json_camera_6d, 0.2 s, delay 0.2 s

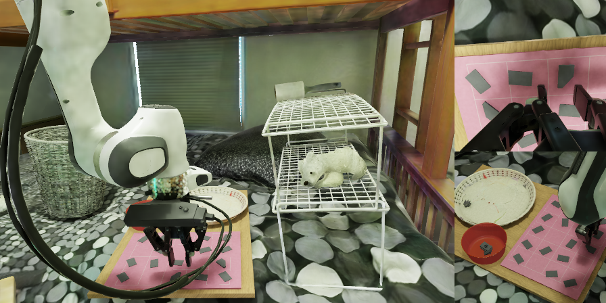R -104 241 686, 7 95 31, -99 3 13, 36. Camera 488, -4 -95 -29
{"arm": {"position": [-0.104, 0.241, 0.686], "rotation": [-0.111, 0.319, -0.941, -0.991, 0.032, 0.128], "gripper": 0.036}}

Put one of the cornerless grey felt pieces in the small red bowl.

{"arm": {"position": [-0.116, 0.268, 0.684], "rotation": [-0.096, 0.300, -0.949, -0.995, 0.010, 0.104], "gripper": 0.036}}
